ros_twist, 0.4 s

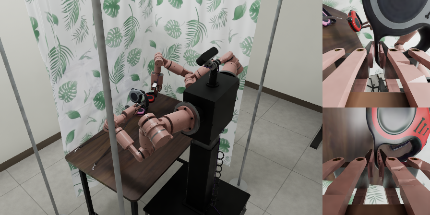R 507 -249 164, 10 -4 -99, 97 24 9, 7. L 419 27 256, 6 -99 -9, -36 -11 92, 9. Camera -590 1210 1295, 48 -67 -56, -81 -58 0

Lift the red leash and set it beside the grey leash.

right_twist: {linear: {x: -0.092, y: 0.087, z: 0.098}, angular: {x: -0.35, y: -0.10, z: 0.13}}
right_gripper: {position: 0.000}
left_twist: {linear: {x: 0.000, y: 0.000, z: 0.000}, angular: {x: 0.00, y: 0.00, z: 0.00}}
left_gripper: {position: 0.000}
